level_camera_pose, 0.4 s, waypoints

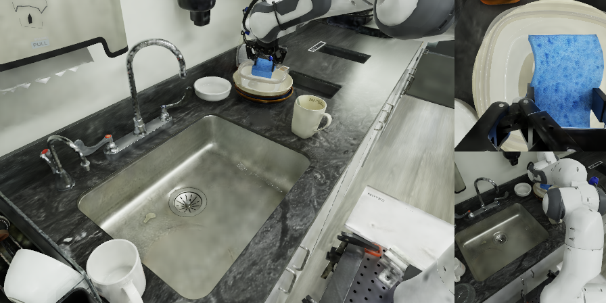R 155 431 1002, 6 94 33, 97 2 -24, 59. Camera 542, 3 64 77, 100 -5 0
R539608501506594533597502476059

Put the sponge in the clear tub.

R537617502508595532597500476020
